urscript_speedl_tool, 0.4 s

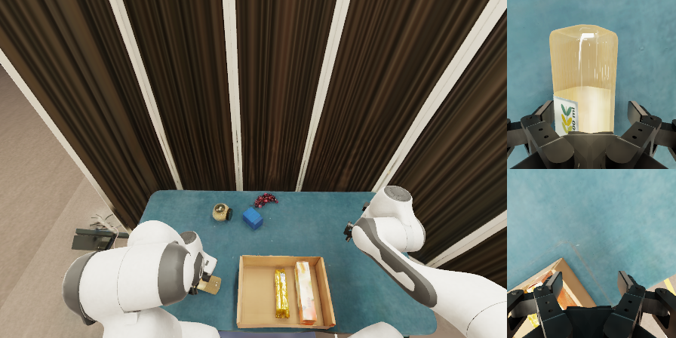R 407 846 388, 0 100 0, 85 0 -53, 66. L -235 1083 318, 1 99 -16, -28 -15 -95, 85. Camera 1120, 0 73 68, 100 0 0

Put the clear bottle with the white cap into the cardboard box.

speedl(in_tool([0.000, 0.000, 0.000, 0.00, 0.00, 0.00]), a=5) # right
rq_move(57) # right
speedl(in_tool([-0.002, -0.002, 0.000, 0.01, 0.01, 0.00]), a=5) # left
rq_move(0) # left
